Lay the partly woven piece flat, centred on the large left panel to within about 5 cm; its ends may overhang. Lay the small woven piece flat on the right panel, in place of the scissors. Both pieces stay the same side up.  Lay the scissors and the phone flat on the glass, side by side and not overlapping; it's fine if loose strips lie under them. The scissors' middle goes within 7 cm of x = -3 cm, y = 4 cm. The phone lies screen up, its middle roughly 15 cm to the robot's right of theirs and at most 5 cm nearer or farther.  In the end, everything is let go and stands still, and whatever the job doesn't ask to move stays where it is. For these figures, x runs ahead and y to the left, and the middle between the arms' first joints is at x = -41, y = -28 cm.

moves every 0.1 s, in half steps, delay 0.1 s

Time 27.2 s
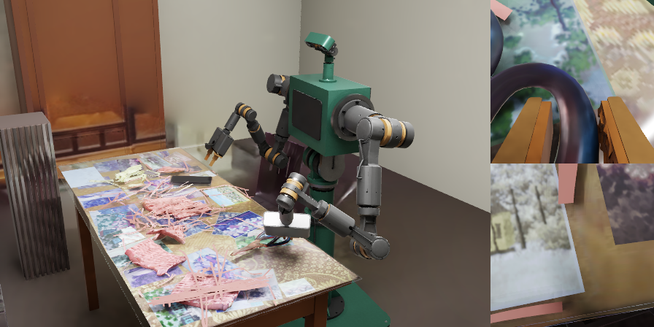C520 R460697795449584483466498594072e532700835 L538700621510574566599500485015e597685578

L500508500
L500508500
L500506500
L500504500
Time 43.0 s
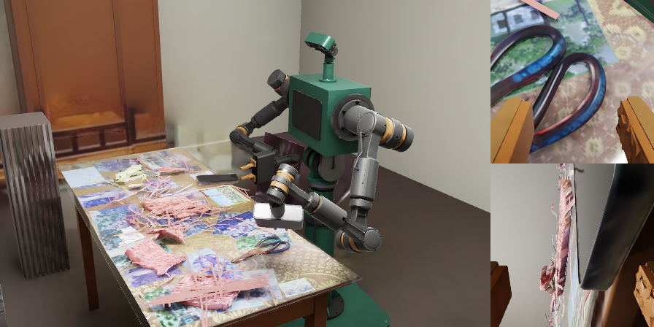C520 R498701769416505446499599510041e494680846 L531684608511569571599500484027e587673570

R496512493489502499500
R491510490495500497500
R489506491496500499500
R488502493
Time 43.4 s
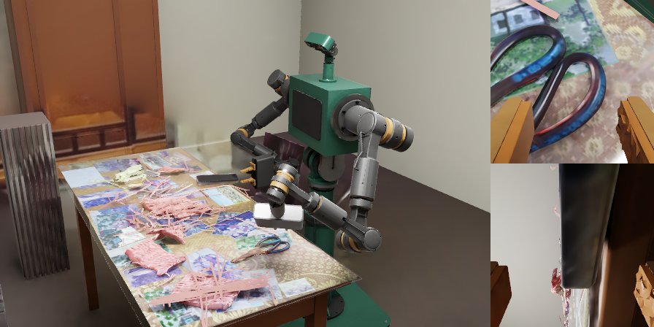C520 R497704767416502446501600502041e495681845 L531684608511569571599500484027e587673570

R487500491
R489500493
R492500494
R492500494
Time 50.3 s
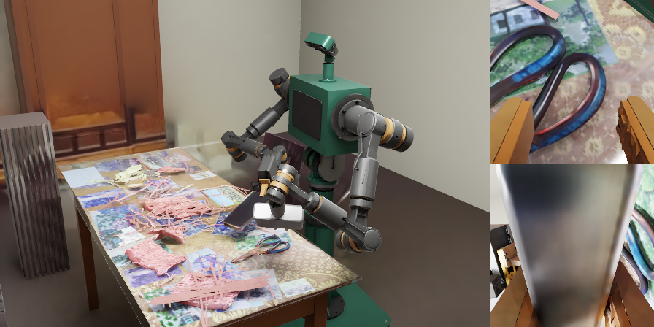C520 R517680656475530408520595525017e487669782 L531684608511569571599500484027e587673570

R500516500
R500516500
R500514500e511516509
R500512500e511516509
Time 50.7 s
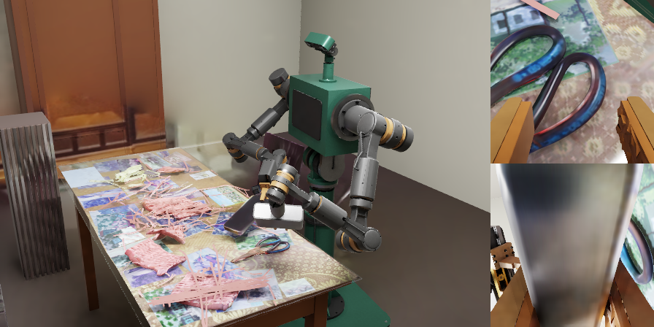C520 R517684656475530408520595526017e489671783 L531684608511569571599500484027e587673570

R501512502
R498510501
R500510500
R500508500
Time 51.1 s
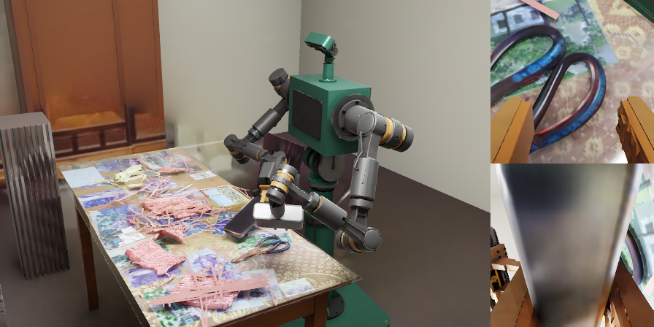C520 R517686656475531408521594526017e490673785 L531684608511569571599500484027e587673570

R500506500
R500506500
R500506500
R500506500
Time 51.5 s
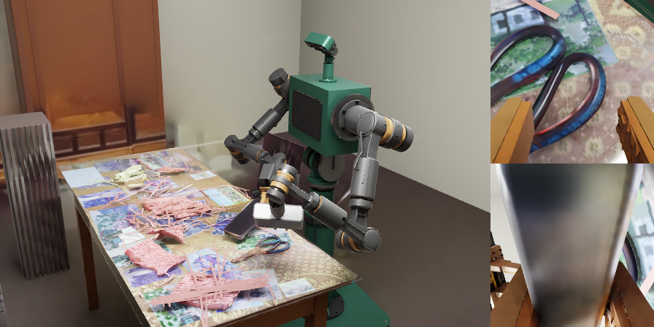C520 R517688656475531408521594526017e491673785 L531684608511569571599500484027e587673570

R500506500
R500506500
R500506500
R500504500
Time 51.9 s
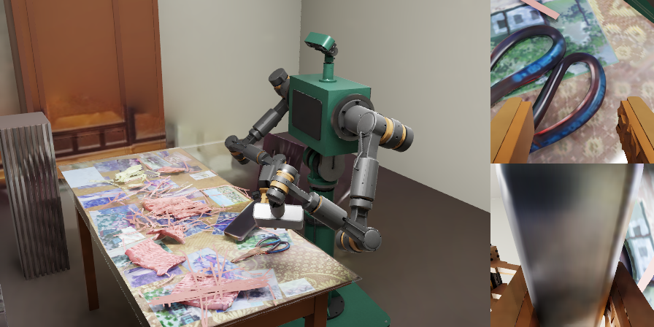C520 R517689656475531408521594526017e491674785 L531684608511569571599500484027e587673570

R500504500
R500504500
R500506500
R500504500
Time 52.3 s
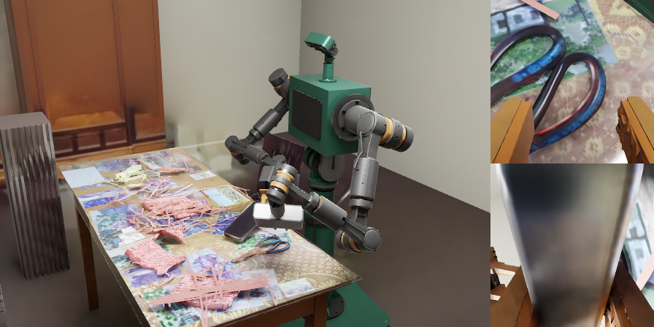C520 R517690656475531408521594526017e491674785 L531684608511569571599500484027e587673570

R498504501
R501506502
hold
hold
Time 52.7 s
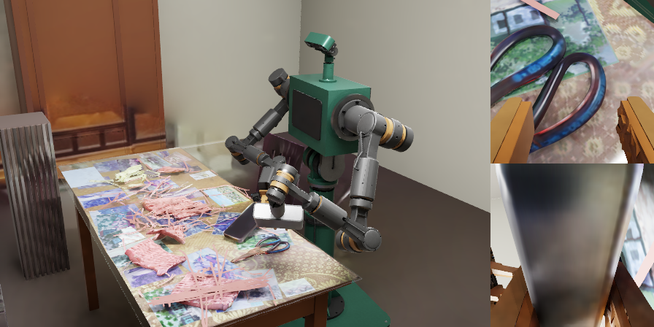C520 R517691656475530408520594526017e491675786 L531684608511569571599500484027e587673570

hold
hold
hold
R498512494513498502530
R499522490526496503530
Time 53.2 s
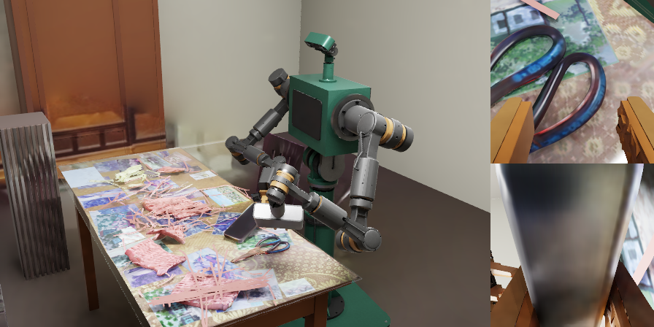C520 R517692656475533409520594528020e491674785 L531684608511569571599500484027e587673570

R500510492516496504524
R500510492516496504512
R499524490528494502500
R500512492518496503500
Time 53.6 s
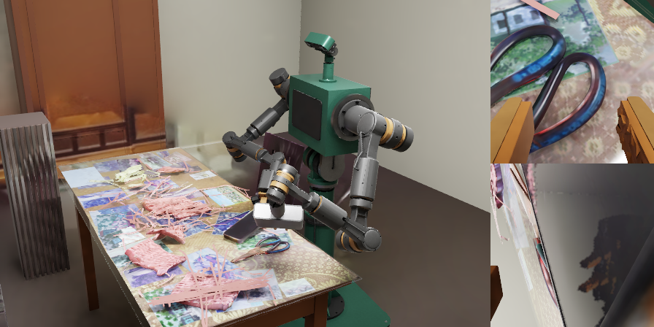C520 R517697655477547415517588544047e488668779 L531684608511569571599500484027e587673570

R501504498511498503500e512506492
R504514505515498502500e515512495
R506510515508498500500
R508500521
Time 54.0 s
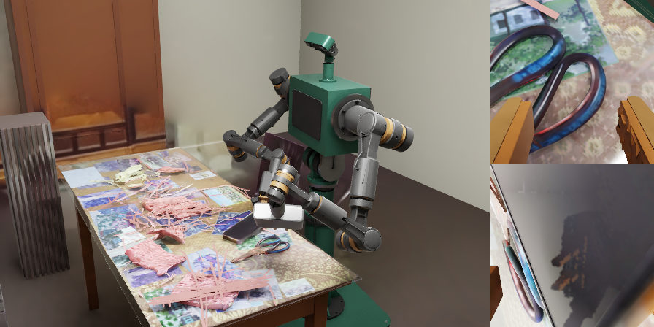C520 R518699655478556420515583554047e489666776 L531684608511569571599500484027e587673570

R504500522
R503500518e511524517
R505498515e513526517
R507500517
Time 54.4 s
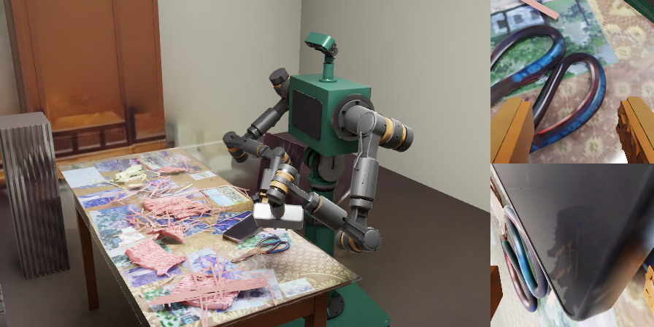C520 R519698659478556420514583554047e489668779 L531684608511569571599500484027e587673570

R503500512
R503490510
R503478510
R502482506
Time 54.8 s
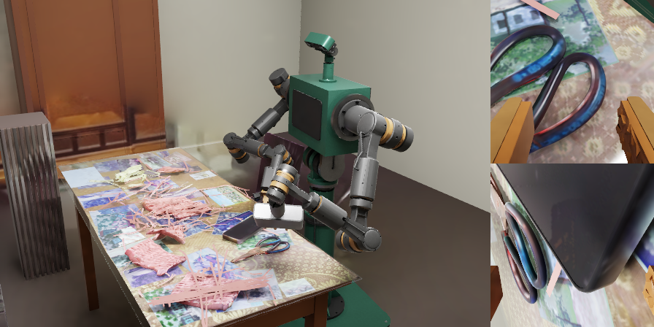C520 R520697661478556420514583554047e489669780 L531684608511569571599500484027e587673570

R501482504e506506500
R502476506e506506500
R503482503
R501492502
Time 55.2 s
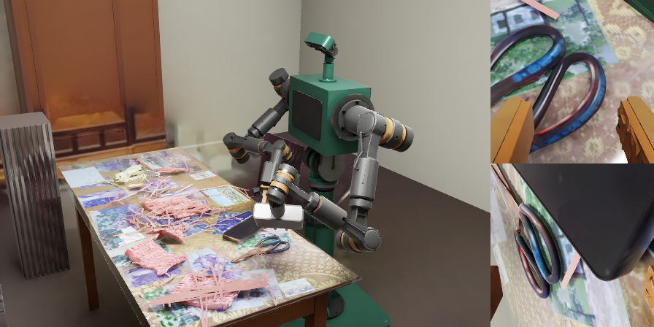C520 R519692663478556420514583554047e489669781 L531684608511569571599500484027e587673570

hold
hold
hold
R498498501e501500498
R488494501501502502500e501500502
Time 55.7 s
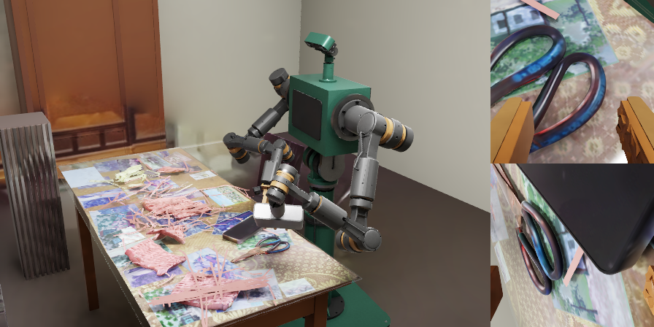C520 R520692663478556420514583554047e489669781 L531684608511569571599500484027e587673570

R470488503502504506500e499502504
R456482505503504510500e499504511
R444478508501504512500e498508515
R431474514503506512500e496508520
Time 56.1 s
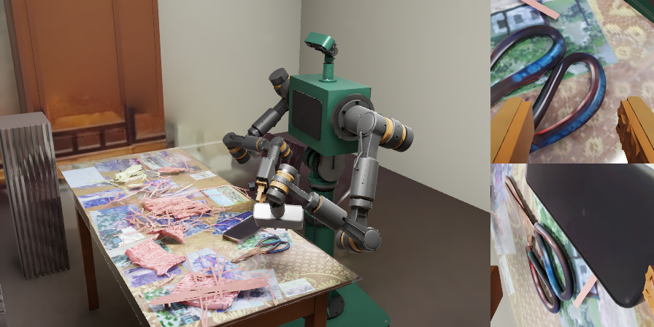C520 R514689663474555421511583554047e489670781 L531684608511569571599500484027e587673570

R419472522506508513500e496510522
R406470528506508515500e497512526
R400472536509508516500e496512528
R393474546511508517500e496512530
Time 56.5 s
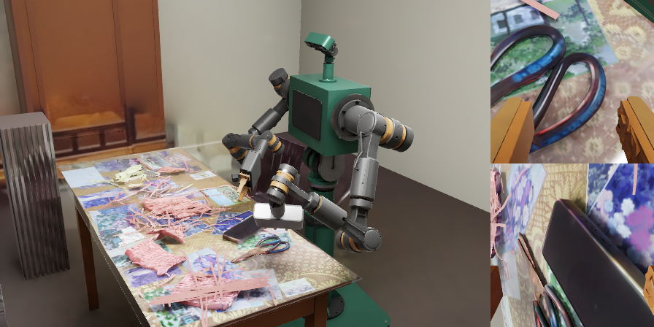C520 R494682668463555425504581558047e488672786 L531684608511569571599500484027e587673570

R384476557513510517500e499514534
R382480566515510516500e499514534
R380484579519510515500e500516535
R384488588520510513500e502516535
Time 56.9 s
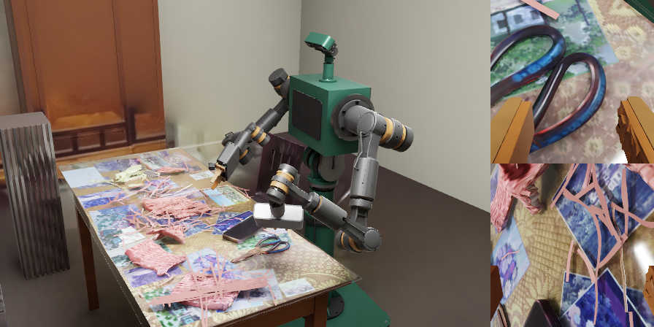C520 R469677682450557435497574567047e488675794 L531684608511569571599500484027e587673570

R384492601522510510500e503516539
R389500610524508510500e504516541
R395506619525506507500e506518542
R403508625526506505500e508516539
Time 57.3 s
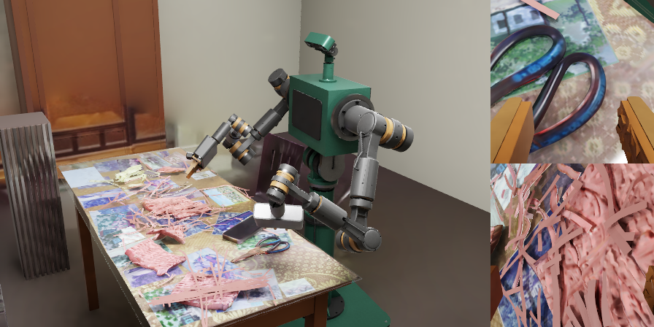C520 R444676704442563449495560580047e489678802 L531684608511569571599500484027e587673570

R415512627526506503500e507516538
R426516630525504501500e509516539
R437520631525500499500e511516538
R447522630524500497500e511514536
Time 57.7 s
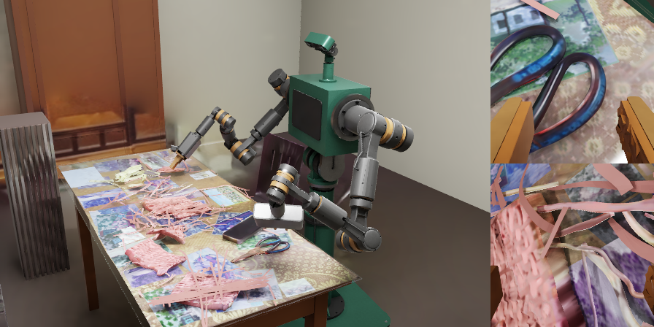C520 R426679732439571465496542591047e490682810 L531684608511569571599500484027e587673570

R456524628524500495500e510512535
R467524622521498494500e512512532
R476524616519496492500e511512530
R484524607516496491500e510510528
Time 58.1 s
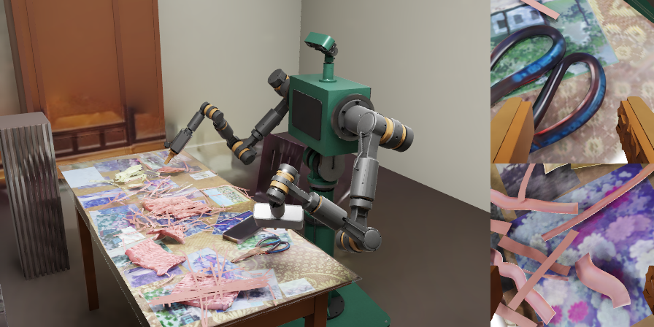C520 R417684759442578477495525597047e493684817 L531684608511569571599500484027e587673570

R490522599514496492500e512508526
R493520588513496494500e511508522
R497516576511496495500e510506520
R500514565508496493500e507506517
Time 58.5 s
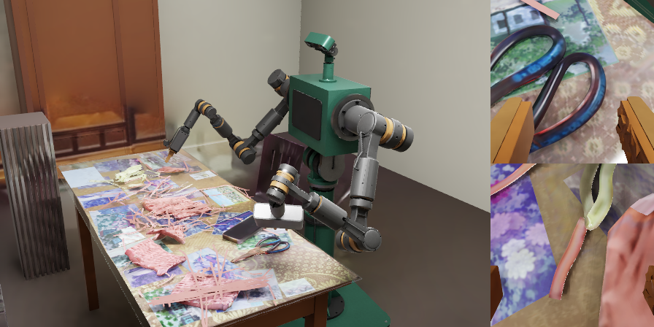C520 R415689780448584484493515599047e495686822 L531684608511569571599500484027e587673570

R502512549505498494500e506504513
R503510537503498497500e505504509
R502504520e504502505
R500500506e498500501
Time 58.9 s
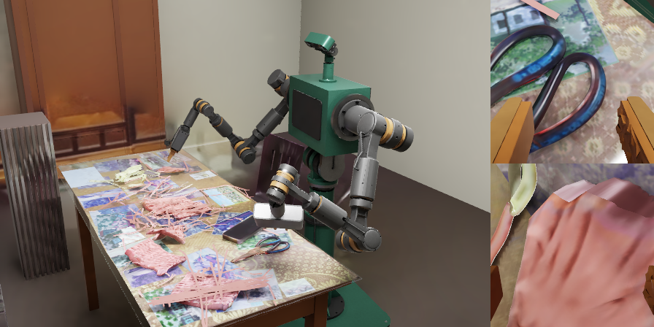C520 R416692789451586486491511599047e496687825 L531684608511569571599500484027e587673570

hold
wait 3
R499512502502502499500
R497524503502504499500
R497526503499504498500
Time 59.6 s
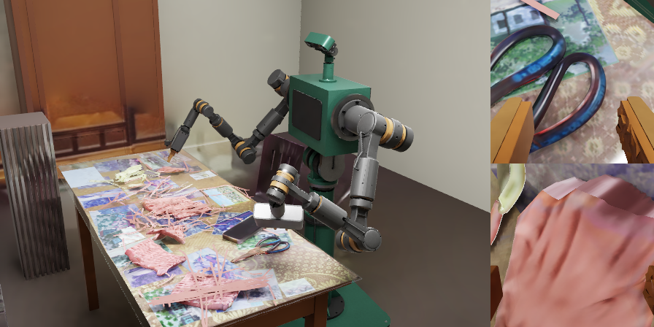C520 R415693791451586487492510599047e497688825 L531684608511569571599500484027e587673570

R497526503
R497528503500504500500
R499526502
R500526500e511504516
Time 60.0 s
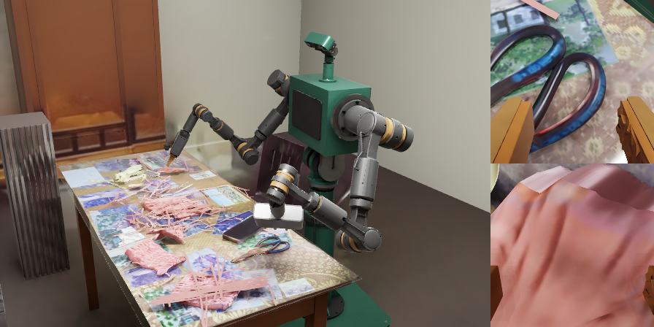C520 R415699791451586489495510599047e500689826 L531684608511569571599500484027e587673570

R500526500e511504517
R499526504
R508514493500512500500
R518504484500522500500
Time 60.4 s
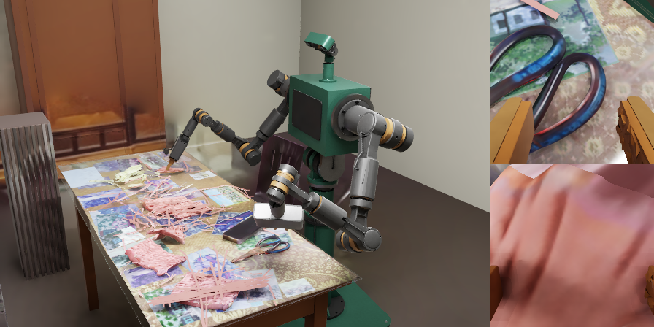C520 R414702791449586490497510599047e502691827 L531684608511569571599500484027e587673570

R522502477499522498500
R514502485499512498500
R514502485500512500500
R518502482500520500500
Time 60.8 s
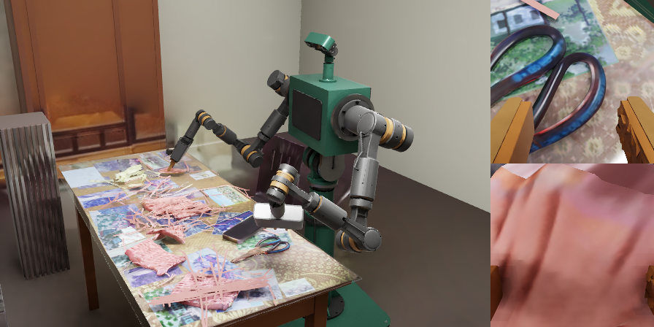C520 R417703789448586497510510599047e504692822 L531684608511569571599500484027e587673570

R522504477498522499500
R514502485498512499500
R514502485500512500500
R518502482500520500500
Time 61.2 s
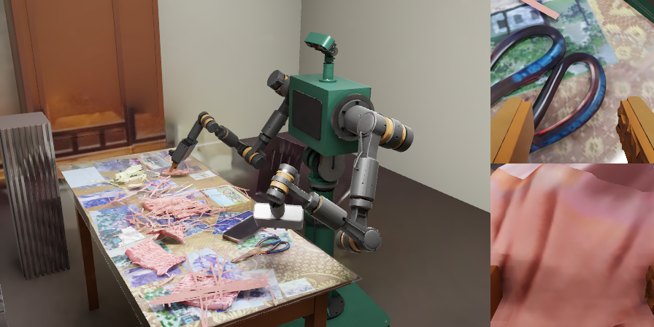C520 R420703786448586503523510597047e505693816 L531684608511569571599500484027e587673570

R522502477499522498500
R513502486499514498500
R513502486
R518502484
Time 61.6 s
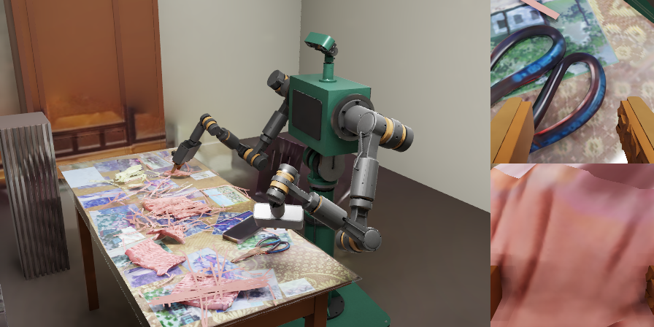C520 R424703782449586509534510593047e506693811 L531684608511569571599500484027e587673570

R522502481500502500500
R513502488
R515502487
R520502484500502500500
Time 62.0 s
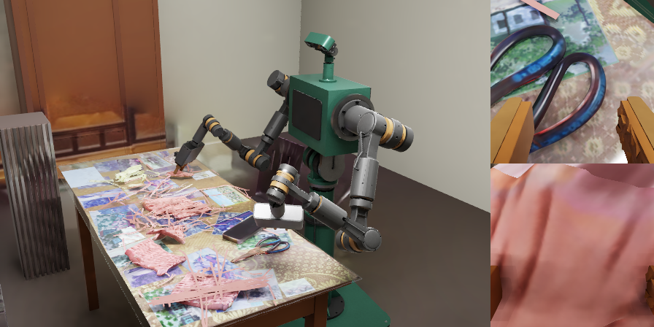C520 R427703779449586510536511593047e508693809 L531684608511569571599500484027e587673570

R523502479500504500500
R513502488
R513502488
R520502484
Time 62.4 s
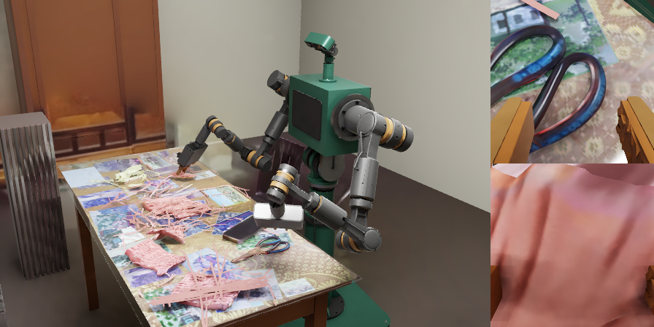C520 R430703776449585511538511592047e510694806 L531684608511569571599500484027e587673570

R523502481499502498500
R513502488
R513502486
R518502484
